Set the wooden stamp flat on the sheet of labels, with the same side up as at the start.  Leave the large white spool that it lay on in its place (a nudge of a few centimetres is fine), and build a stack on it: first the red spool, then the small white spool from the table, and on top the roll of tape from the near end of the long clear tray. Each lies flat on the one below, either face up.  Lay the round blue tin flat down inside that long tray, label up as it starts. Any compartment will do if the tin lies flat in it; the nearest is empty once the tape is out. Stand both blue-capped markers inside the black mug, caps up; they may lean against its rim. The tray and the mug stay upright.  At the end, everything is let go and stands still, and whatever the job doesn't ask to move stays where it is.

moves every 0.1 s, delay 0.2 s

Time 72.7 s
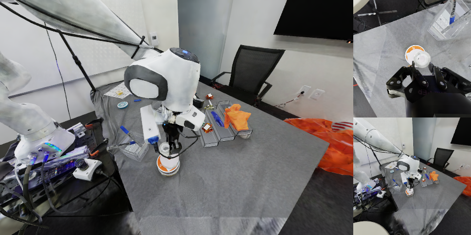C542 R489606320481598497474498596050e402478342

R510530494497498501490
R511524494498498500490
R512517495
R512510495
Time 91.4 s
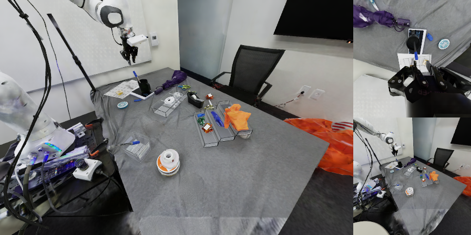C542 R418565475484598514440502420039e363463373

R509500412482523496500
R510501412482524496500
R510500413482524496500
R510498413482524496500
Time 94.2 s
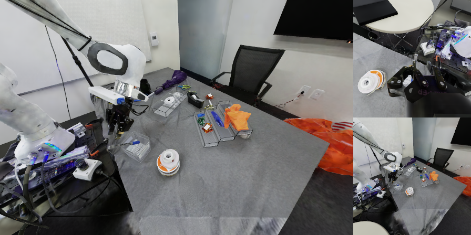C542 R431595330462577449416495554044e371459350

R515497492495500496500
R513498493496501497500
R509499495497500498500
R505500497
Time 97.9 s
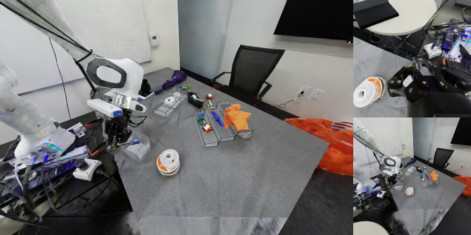C542 R429603321464575445416500554040e376461352

R502500501500500500471
R503499501500500500481
R503499501500500500487
R502499501500500500487
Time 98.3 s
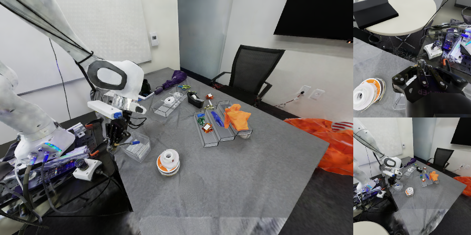C542 R428604321464575445416500554013e377461352

R501499501500500500487
hold
hold
hold
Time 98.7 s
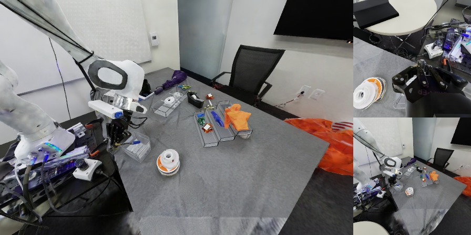C542 R429604321464575445416500554013e376461351

R499496500
R499492499
R499474498
R499457497
R499438495
R498426495
R496423496
R494425496503498500490
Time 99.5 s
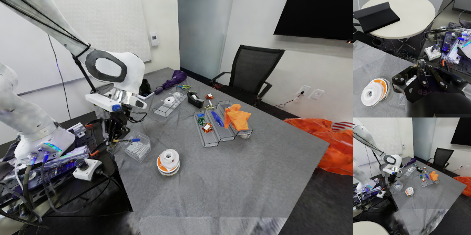C542 R431592320463574443417501555013e370459347

R492442497503498501490
R492458498502498501490
R491477506503498501490
R490489512504497500490
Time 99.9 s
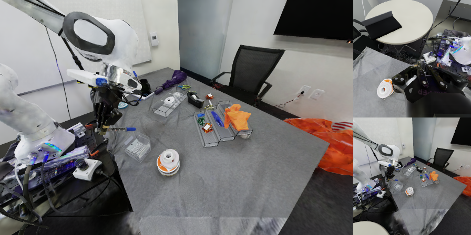C542 R431573319464576445417502556013e358455339

R485496533509496498490
R479499552514495496490
R474500572520495493490
R472501584524494489490
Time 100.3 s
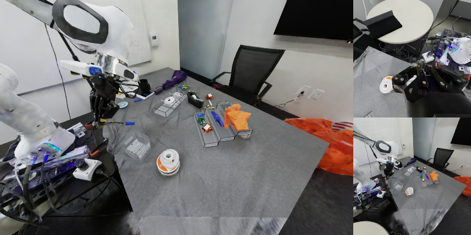C542 R430570324467579448416501554013e352455336

R470501588526495487490
R467502589526495487490
R466508588526495487490
R467514588526495488490
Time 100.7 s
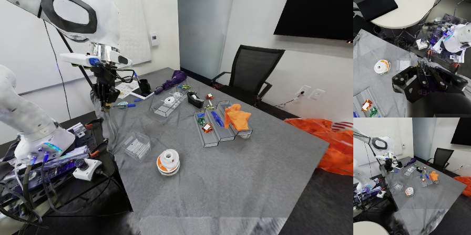C542 R426570349480591464413500549013e342455330

R467531586526496488490
R468545583525496489490
R471559566520497492490
R474567551516498495490
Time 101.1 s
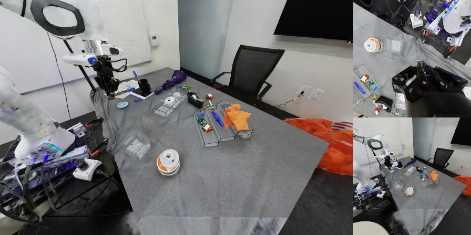C542 R421576375495599487410502544013e337456325

R481571531510499498490
R488573517505500501490
R493574507502501502490
R497575503
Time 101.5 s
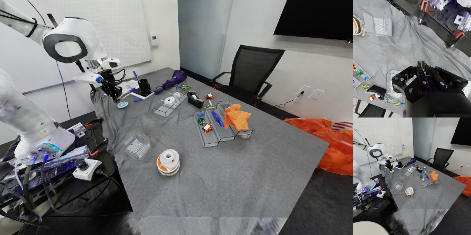C542 R415595388502600500409502542013e344455331

R498576501
R500577499
R502571497498498500490
R504565497497497499490e557536575
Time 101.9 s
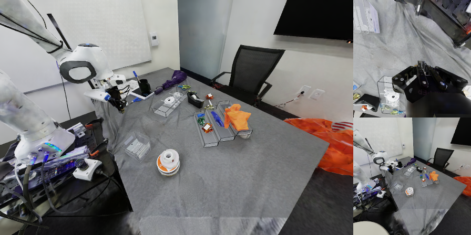C542 R413615389500600503411498545013e360457350

R504551497497497500490
R505537496498498500490
R507523496
R506512496
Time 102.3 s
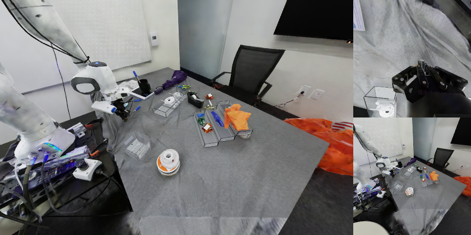C542 R413631389499600500410499544013e373464368

R505505497
R503501497
R502500497
R502500496
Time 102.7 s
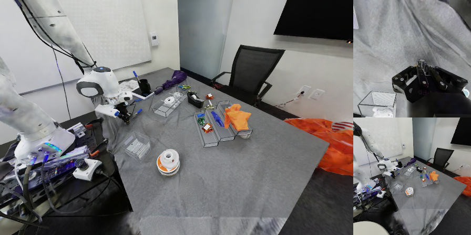C542 R414634389499600500410499544013e378467370

R502500496
R501500495
R500500496
R499500497
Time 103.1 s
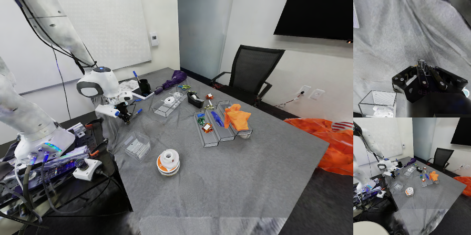C542 R414634389500600501410500543013e379467371

R499500498
hold
hold
hold
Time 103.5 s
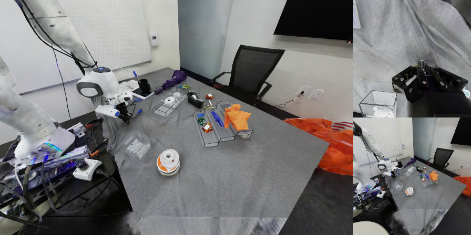C542 R414634388500600500410500543013e379467371

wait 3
R500499501500500500531
R500499501500500500531
R500495501500500500530
R500491501500500500520
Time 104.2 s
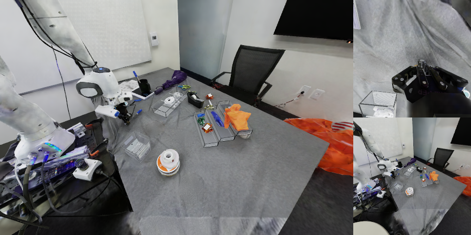C542 R414634388500600500410500543024e379467371

R500477501500500500511
R499464501
R498462509496500503500
R496464518493500506500
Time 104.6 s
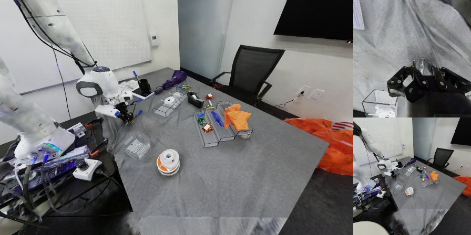C542 R417631387502600499409502542044e375466370

R502475535483501511500
R511485548474502514500
R527492557466502515500
R531499543470501509500
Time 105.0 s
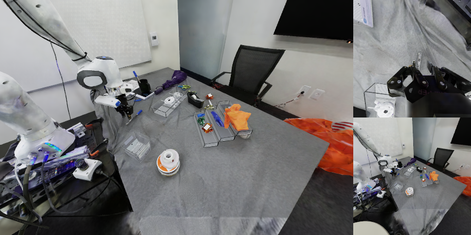C542 R415622395491599489409496541045e367463371

R537507540467500508500
R529512524471500506500
R530512529469500507500
R532511535467500508500
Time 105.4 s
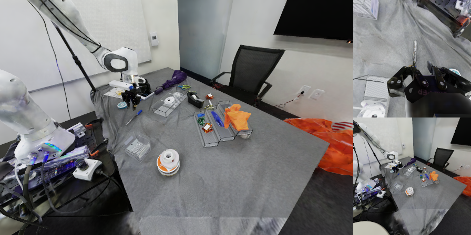C542 R421620410479592466409495542045e369472385

R529512530472500506500
R527516523478500503500
R521514510485501501500
R515508501489501500500
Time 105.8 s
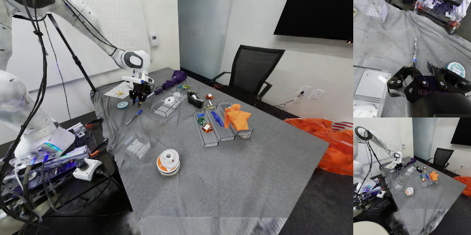C542 R425623420472580446409496541045e374487400

R511500498492502499500
R508494497494502498500
R506492497495502498500
R505492497495502498500
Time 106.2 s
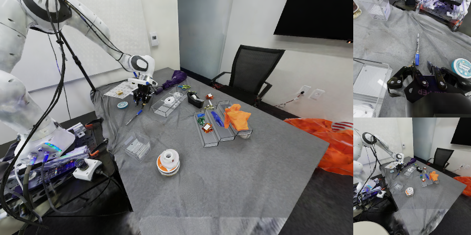C542 R428627421471576442409496541045e376495405

R505494497495501498500
R504497497496500498500
R503500497
R501502498
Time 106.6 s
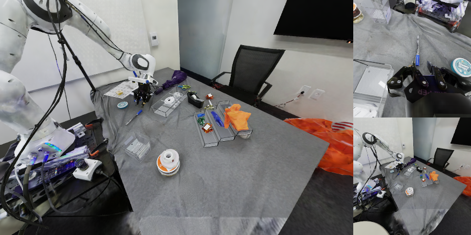C542 R429624420471575440410499543045e377495405

R500502499
hold
hold
hold
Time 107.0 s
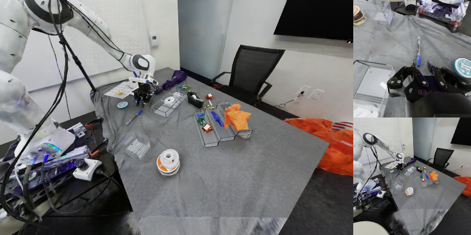C542 R429625420472574439409500542045e377496405

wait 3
R499503497501502500500
R499507494501504500500
R496515488501503500500
R492523482501503501500
R491525483
R491524487
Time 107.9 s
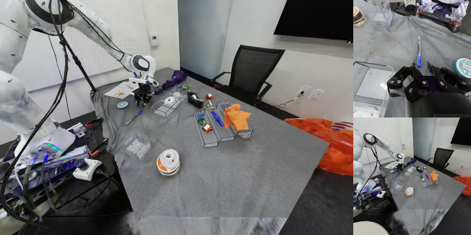C542 R429626417470573438410501544045e378497405

R493517493503501500500
R495511498504501499500
R497507501504501499500
R498505502504502499500
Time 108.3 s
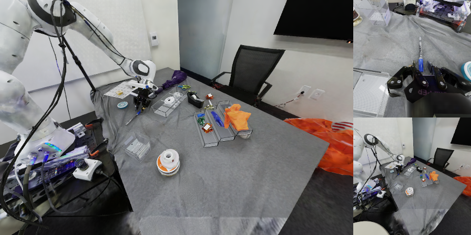C542 R427631413470572438410501544045e378498406

R497504502504502500500
R497504502504502500500
R497503501503502500500
R497501500
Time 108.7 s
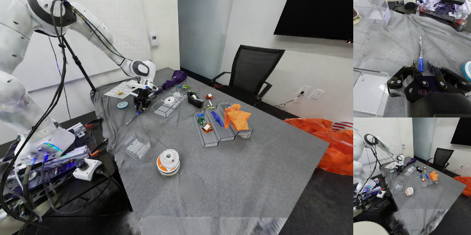C542 R427632414470573439410501544045e378498406

R498499500502501500460
R499498500501500500460
R500497500501500500460
R500498500500500500470
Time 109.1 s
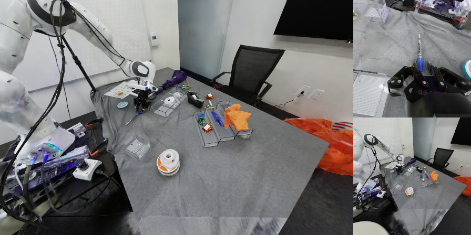C542 R427633414470574440411500546031e378497406

R500499499500499500480
R500501499500499500484
R501501499500499500484
R501501499499499500484
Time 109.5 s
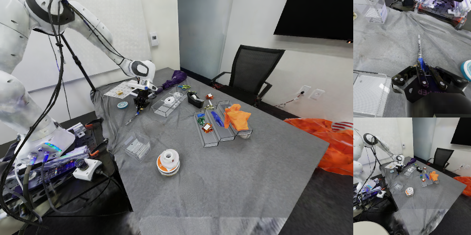C542 R427632414470575441411500546016e378496405

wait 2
R501497500
R501493500
R501477500
R501461500
R500442499
R498429497
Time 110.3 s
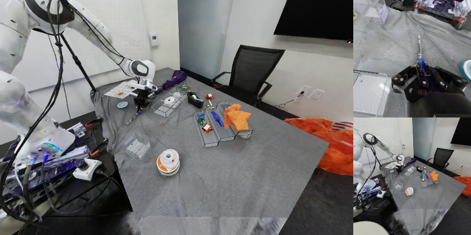C542 R427630415470575442411500546016e377494404

R497423496499499500490
R496422496
R496423506503503495490
R498425516507506491490
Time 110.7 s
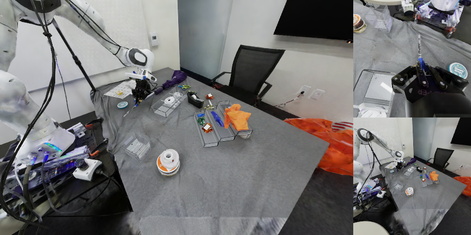C542 R428610416470576442411499546016e374484398

R499425534513512482490
R499425547518516477490
R500426558522519472490
R500427563525521470490
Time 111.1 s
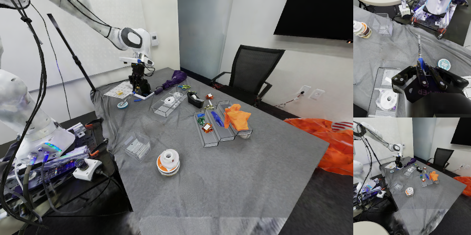C542 R430589426476586456416504554016e368472387

R501429564526522469490
R501432563527523469490
R502442563527523470490
R502451563527523470490
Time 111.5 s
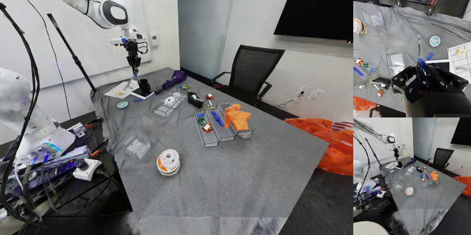C542 R432567448499599485432511572016e360462372

R503474564527522471490
R503494566527522471490
R502516561525520474490
R502531556522518476490
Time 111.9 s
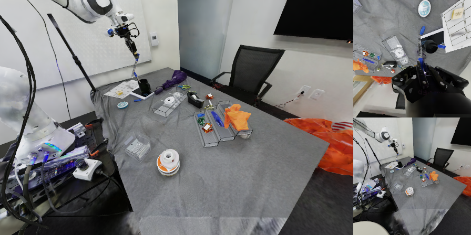C542 R435554469531595511453505588016e356458365

R503532542516513483490
R506526530510509489490
R508514518505505494490
R510502511503503496490
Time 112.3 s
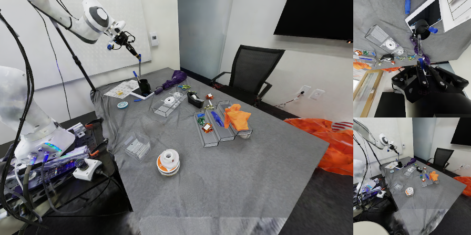C542 R433563482550584521467496594016e355460370

R510495509502502496490
R509494508501501496490
R507495508500501496490
R505497508500501497490
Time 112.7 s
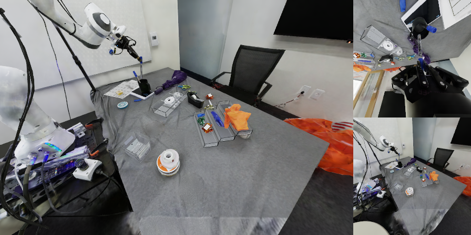C542 R434564483552583522468494595016e355461374

R505498507
R504500505
R504501502
R502501500
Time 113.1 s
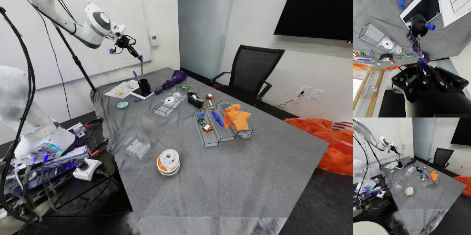C542 R435563484553581523469494595016e355462374

hold
R500500498
R499499497
R499499497
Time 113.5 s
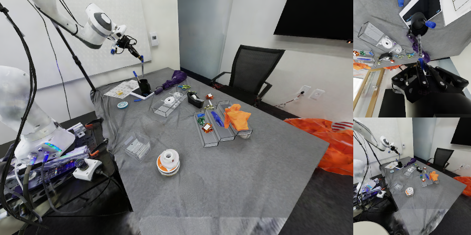C542 R436564485554581522469495595016e355462376

R499499498
R499499498
R499499499
R499499499
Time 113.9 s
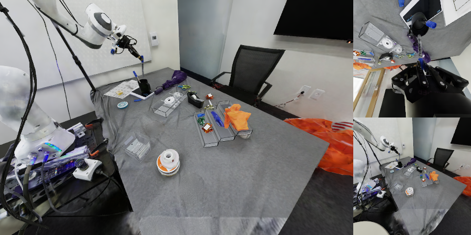C542 R436564485554581522469495595016e355462376

R499499499
R499499499
R499499499
R499499499
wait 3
R498501499
R498501499
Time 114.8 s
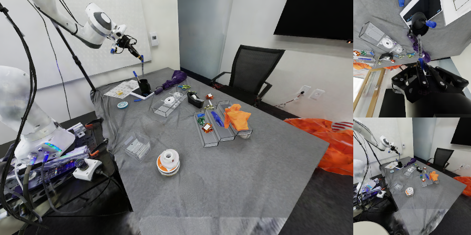C542 R436563485554581522469495595016e355462376

R498505499500499501490
R499508499500499502490
R499522499
R499534500
R500547502
R502555505
R505557506
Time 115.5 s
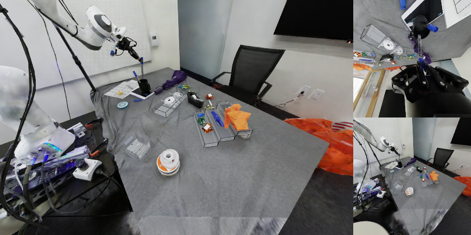C542 R435569483553582520469496595016e355463378

R507556506
R507543507
R506531507
R506517508
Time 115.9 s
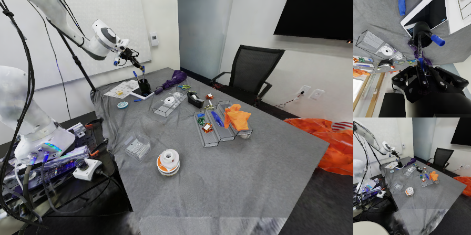C542 R434585482552583520469496595016e355467385

R506507509503499499490
R506502509503499499490
R506501509
R505502508
